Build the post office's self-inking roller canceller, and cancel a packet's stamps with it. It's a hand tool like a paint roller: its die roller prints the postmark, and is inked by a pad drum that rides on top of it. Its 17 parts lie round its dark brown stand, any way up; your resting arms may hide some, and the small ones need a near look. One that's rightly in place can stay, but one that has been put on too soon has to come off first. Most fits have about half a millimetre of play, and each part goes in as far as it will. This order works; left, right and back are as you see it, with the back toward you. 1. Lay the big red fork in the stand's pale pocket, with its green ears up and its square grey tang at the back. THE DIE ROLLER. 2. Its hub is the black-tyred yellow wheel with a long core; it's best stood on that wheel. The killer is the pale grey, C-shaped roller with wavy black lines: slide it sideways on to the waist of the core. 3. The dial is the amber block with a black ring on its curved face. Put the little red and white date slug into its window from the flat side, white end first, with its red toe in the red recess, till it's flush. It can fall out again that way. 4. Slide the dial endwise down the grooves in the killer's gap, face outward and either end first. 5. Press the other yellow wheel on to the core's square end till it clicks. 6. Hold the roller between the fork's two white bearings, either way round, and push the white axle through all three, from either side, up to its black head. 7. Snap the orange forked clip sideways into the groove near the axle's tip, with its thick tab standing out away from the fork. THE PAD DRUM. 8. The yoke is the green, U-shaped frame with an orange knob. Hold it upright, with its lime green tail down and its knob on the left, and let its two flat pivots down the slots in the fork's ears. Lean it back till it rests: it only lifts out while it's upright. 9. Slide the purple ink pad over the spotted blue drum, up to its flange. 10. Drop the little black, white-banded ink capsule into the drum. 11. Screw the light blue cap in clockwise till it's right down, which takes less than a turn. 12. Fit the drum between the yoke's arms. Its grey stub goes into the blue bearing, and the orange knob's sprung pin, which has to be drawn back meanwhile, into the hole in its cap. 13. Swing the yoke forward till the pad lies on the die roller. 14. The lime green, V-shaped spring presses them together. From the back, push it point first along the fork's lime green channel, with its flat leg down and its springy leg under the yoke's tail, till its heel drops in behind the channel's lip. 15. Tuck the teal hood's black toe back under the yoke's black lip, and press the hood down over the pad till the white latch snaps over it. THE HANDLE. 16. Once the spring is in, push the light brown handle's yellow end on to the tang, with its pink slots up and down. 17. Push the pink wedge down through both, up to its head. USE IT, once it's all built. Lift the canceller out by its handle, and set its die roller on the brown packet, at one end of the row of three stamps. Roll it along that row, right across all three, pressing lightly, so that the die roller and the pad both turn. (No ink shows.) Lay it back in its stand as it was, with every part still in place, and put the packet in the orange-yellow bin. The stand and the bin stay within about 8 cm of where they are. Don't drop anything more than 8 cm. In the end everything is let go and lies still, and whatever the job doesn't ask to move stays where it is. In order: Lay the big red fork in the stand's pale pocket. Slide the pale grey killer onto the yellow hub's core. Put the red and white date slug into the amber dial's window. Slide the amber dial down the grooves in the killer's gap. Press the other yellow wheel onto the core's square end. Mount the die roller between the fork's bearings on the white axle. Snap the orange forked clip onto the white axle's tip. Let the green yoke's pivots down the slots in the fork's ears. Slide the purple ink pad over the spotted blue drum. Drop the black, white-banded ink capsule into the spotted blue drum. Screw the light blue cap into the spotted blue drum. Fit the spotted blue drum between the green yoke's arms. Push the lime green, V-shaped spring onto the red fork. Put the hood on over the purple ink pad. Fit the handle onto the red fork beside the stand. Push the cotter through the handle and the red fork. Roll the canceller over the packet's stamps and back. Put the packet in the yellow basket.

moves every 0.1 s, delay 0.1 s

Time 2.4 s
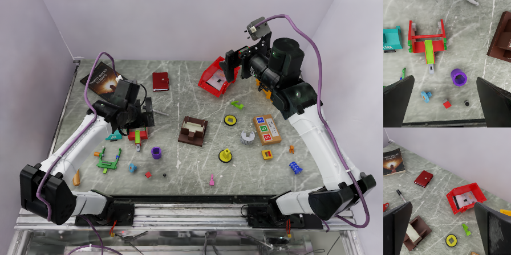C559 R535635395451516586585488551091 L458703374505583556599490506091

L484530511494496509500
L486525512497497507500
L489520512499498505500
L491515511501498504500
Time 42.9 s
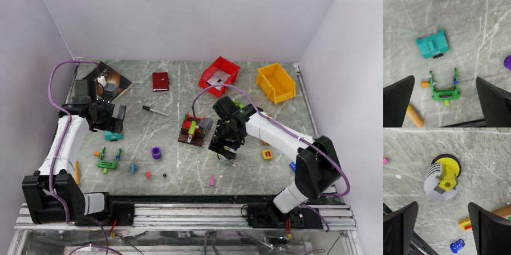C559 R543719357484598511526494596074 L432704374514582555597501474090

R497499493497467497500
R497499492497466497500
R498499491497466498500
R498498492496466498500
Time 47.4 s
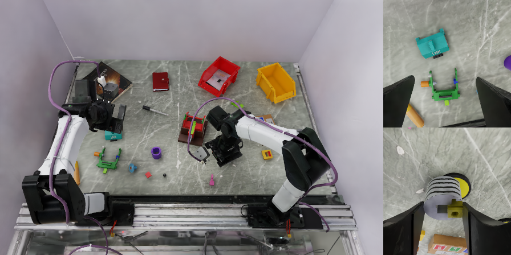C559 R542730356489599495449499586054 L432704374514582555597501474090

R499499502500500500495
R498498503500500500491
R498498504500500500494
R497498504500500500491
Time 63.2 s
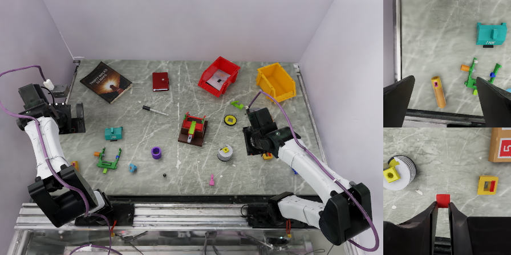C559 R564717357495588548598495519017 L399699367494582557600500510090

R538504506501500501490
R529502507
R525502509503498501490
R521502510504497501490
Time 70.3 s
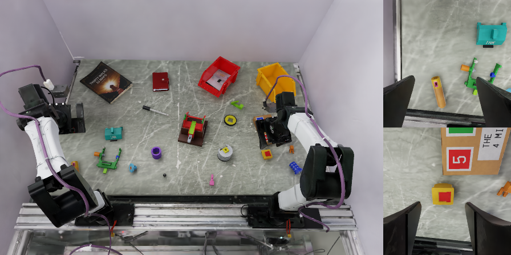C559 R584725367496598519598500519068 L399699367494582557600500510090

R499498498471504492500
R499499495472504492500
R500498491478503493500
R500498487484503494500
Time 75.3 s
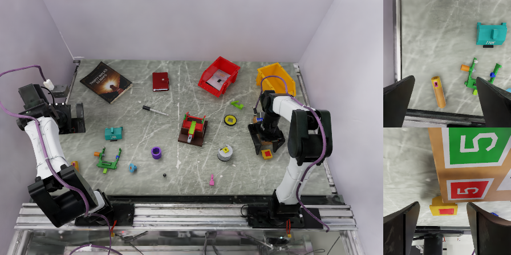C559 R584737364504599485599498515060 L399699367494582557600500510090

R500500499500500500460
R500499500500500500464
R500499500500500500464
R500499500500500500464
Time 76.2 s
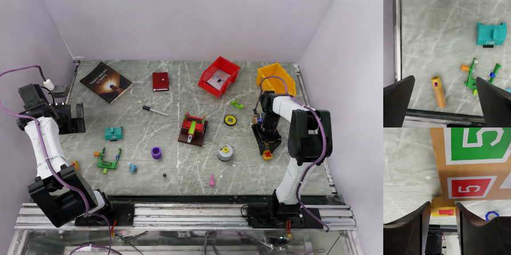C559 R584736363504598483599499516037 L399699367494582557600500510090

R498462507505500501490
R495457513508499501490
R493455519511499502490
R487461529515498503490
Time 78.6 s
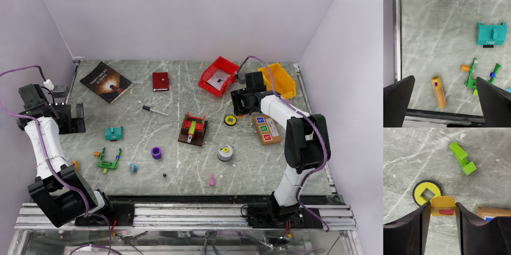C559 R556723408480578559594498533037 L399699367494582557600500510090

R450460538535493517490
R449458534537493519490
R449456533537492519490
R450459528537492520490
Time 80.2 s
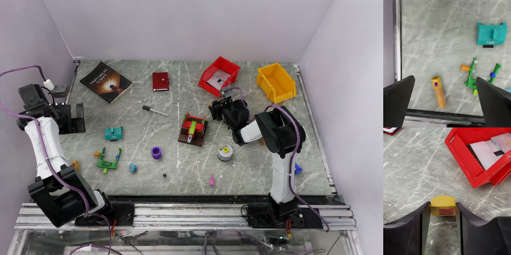C559 R531730419453522586587498549037 L399699367494582557600500510090

R489489501506498506490
R490492501505498506490
R490493501505498506490
R490496500505498505490
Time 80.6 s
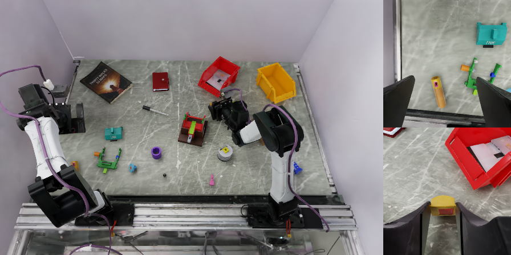C559 R531730420453519586587498549037 L399699367494582557600500510090

R490499499504498505490
R491500499503498504490
R491500498502498504490
R491500498501498504490
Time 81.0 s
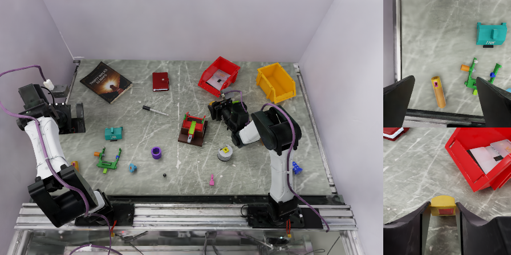C559 R531730420452516587587497549037 L399699367494582557600500510090

R491500497500498503520
R491500497500498503520
R491500497500498503519
R492498498501498503500
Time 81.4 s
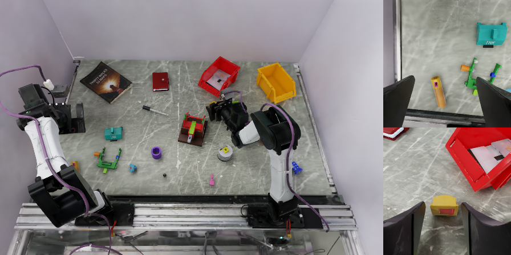C559 R530731420452517586587498549056 L399699367494582557600500510090

R495494500502499503500
R497491501503499503500
R499490502503500502500
R499492502503500502500
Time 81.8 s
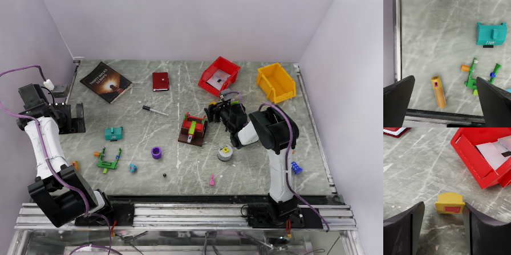C559 R529731419451516585587500550056 L399699367494582557600500510090

R500494502
R500496501
R500498501
hold
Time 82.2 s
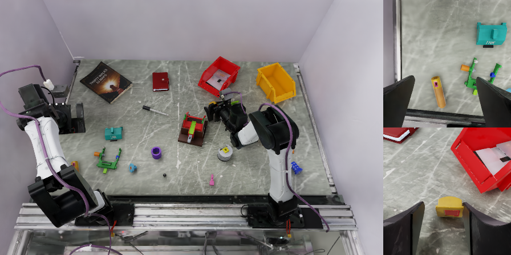C559 R528730419450514586587500550056 L399699367494582557600500510090

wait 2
R503501502
R506500504
R506500504
R506500504
R505500503
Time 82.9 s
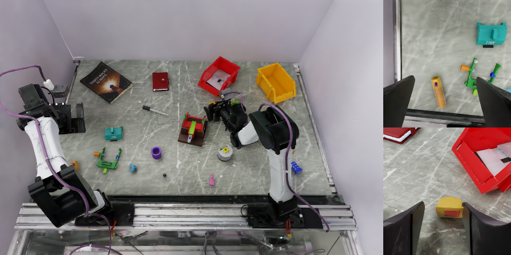C559 R528730419450514585586500551056 L399699367494582557600500510090

R505501503
R505501504
R503500503
R501500502
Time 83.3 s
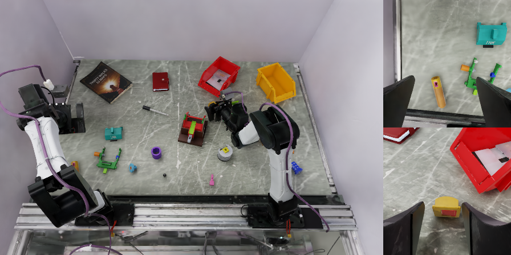C559 R529730420450514586586500550056 L399699367494582557600500510090

hold
hold
R503495495
R507490488
R511485482
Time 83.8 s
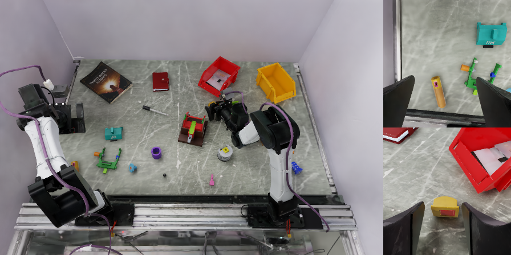C559 R530730420450514585586500550056 L399699367494582557600500510090

R514479477
R512472482497500497500
R509471486493500495500
R505479491486501491514
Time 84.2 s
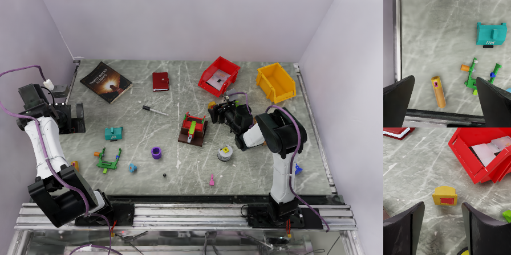C559 R533725415451517585587501550056 L399699367494582557600500510090

R504489493481501488514
R503497497477502485511
R503503496475502484500
R504506493473503483500
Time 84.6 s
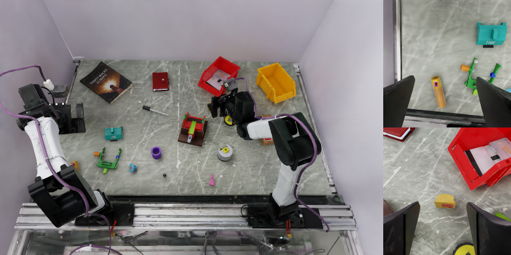C559 R533719417453534581587502549070 L399699367494582557600500510090

R504507490473503482500
R503505488473503482500
R503505488473502482500
R504511488472502482500
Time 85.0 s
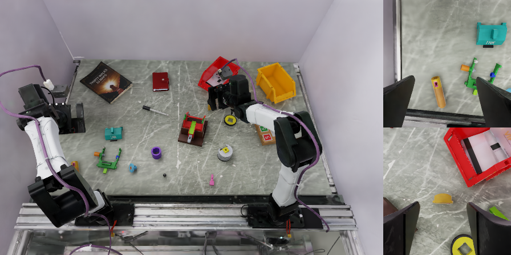C559 R532714419460555573588503547070 L399699367494582557600500510090

R505521486470502481500
R506531483474501483500
R505532480480500486500
R505528481486500489500
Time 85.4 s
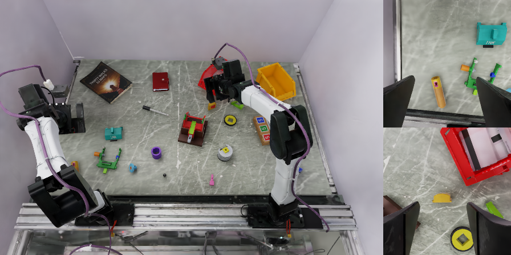C559 R532717420468573560590503544070 L399699367494582557600500510090

R502520488491500492500
R500511495495499494500
R498506497498499496500
R499503496499499496500
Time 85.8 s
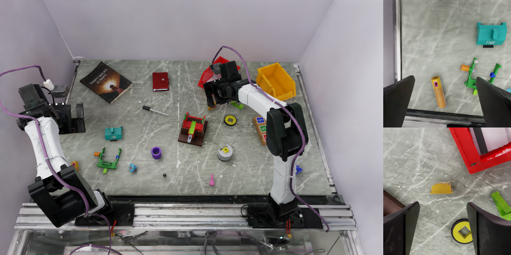C559 R533722418471579554590503544070 L399699367494582557600500510090

R499503496499499496500
R498503496500499496500
R498502496500499497500
R498502497
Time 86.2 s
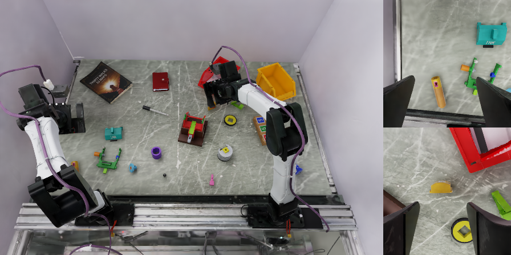C559 R533722417472579554590501544070 L399699367494582557600500510090

R499502498
R501502499
R502501499
hold
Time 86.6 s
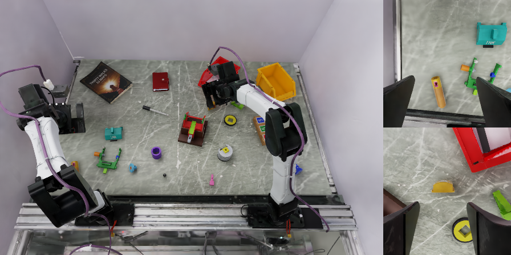C559 R532722417473580554590500545070 L399699367494582557600500510090

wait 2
R499508502
R498513504499500499500
R497514504
R496514506
R495508508
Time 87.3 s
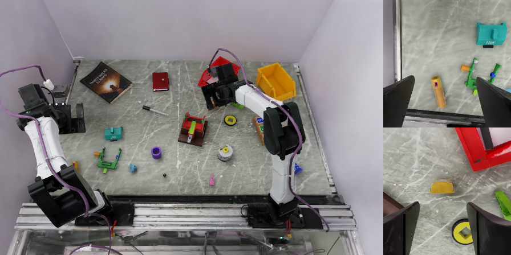C559 R533727416475582551590500544070 L399699367494582557600500510090

R494503509503500501500
R494500510504500502500
R493500511504500502500
R493501511504500502500
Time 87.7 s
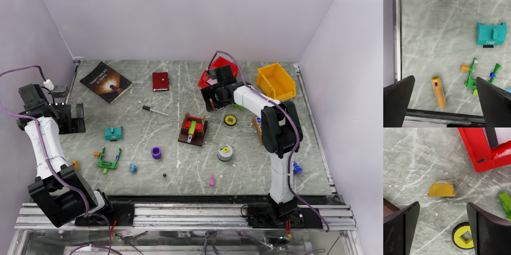C559 R533729417475582551590500544070 L399699367494582557600500510090

R493504510503500502500
R494502510503500502500
R494499509503500502500
R494495508503500502500
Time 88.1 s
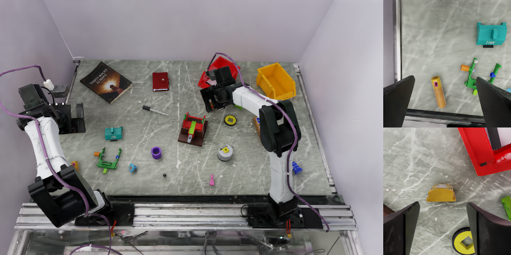C559 R532732418475583551590500544070 L399699367494582557600500510090

R495493508504500502500
R495493508504500502500
R495494508504500502500
R495495506503500502500
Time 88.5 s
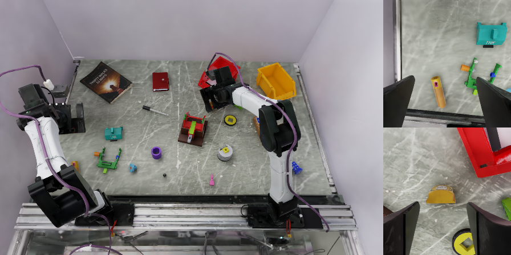C559 R532731418475582552590500545070 L399699367494582557600500510090

R496496505
R498497503
hold
hold
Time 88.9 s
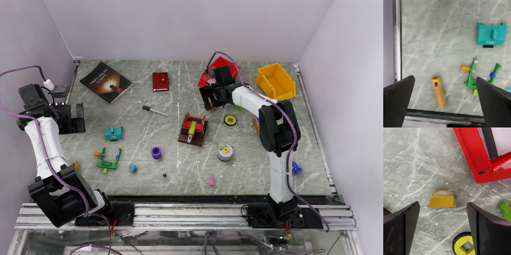C559 R531730420474580554589499545070 L399699367494582557600500510090

R500502499
R500502499
hold
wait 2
R500500499499500500460
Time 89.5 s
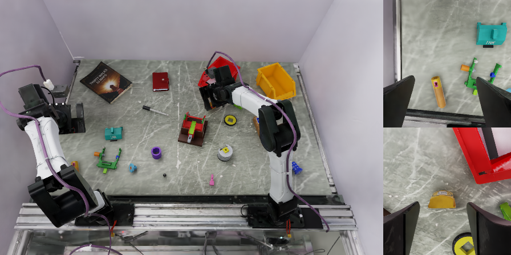C559 R531730420474580554589499545070 L399699367494582557600500510090

R500500499499500500460
R500500499499500500460
R501501498499500500464
R501501498499500500464
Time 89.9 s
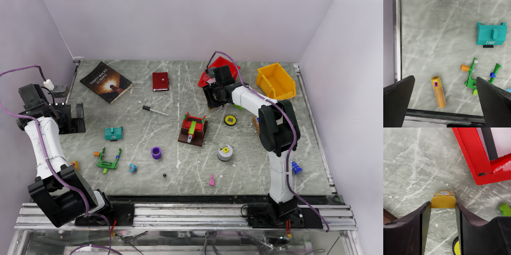C559 R531730420474580554589499545037 L399699367494582557600500510090

R501501498499500500464
R501501498
R501501498
R501501498
R501501499
R501501499
R501500499
R501500499
R501501499
R501501499
R501491499
R501482498
R502471496
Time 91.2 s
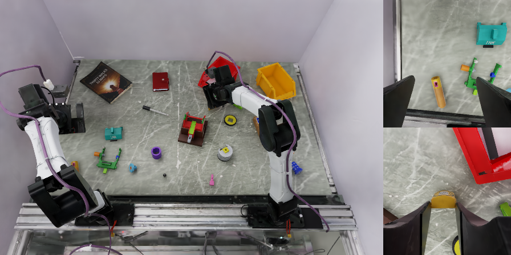C559 R531730419474581552589500545037 L399699367494582557600500510090

R501461496
R503451483503500501490
R504442470505499502490
R505440461506499503490
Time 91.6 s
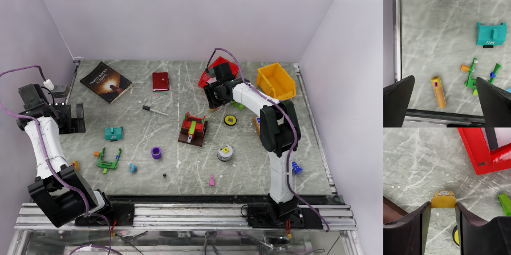C559 R532724416476584549589500545037 L399699367494582557600500510090

R504447454506498503490
R504461454504498502490
R505477453502498501490
R507484452
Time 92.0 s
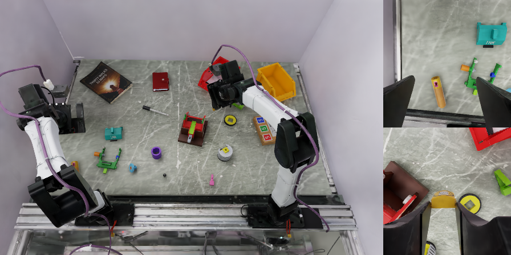C559 R533710402472581552588500547037 L399699367494582557600500510090

R508485452502499501490
R506485467503500501490
R506485469504500502490
R506489467504500501490
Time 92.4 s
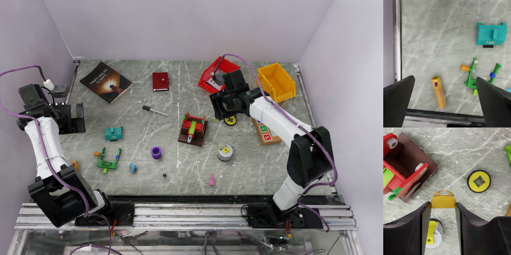C559 R535706390470581551587501549037 L399699367494582557600500510090

R508494457
R507495453503499501490
R507495455504499502490
R508498464504500502490
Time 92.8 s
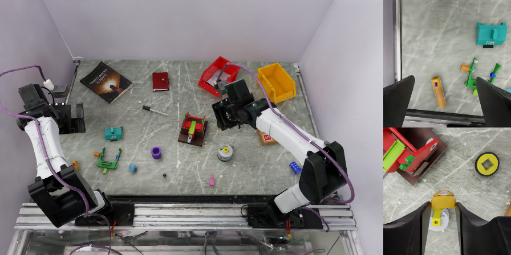C559 R536705376469581550586501551037 L399699367494582557600500510090

R507507470
R505512477
R504514483
R502513492503501501490
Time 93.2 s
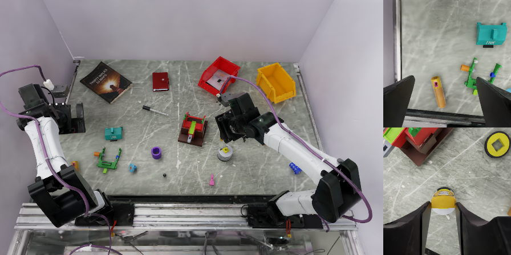C559 R539709365469582549585501552037 L399699367494582557600500510090

R499509500505501502490
R498509504506501502490
R498505505506501502490
R497503506506501503490
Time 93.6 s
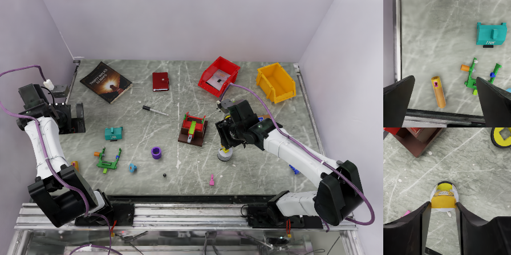C559 R539713364470582548585501552037 L399699367494582557600500510090

R497502506506501503490
R497505506506501503490
R498507505505501502490
R498506505505501502490
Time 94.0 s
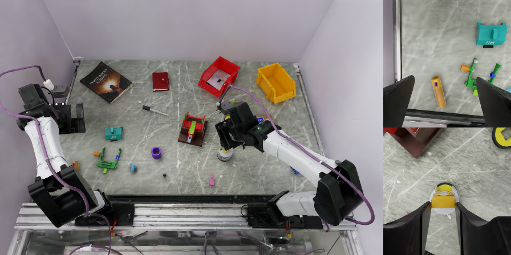C559 R539715364469582549585501552037 L399699367494582557600500510090

R497503505505501502490
R497501505505501502490
R498500505504501502490
R498500505504501502490
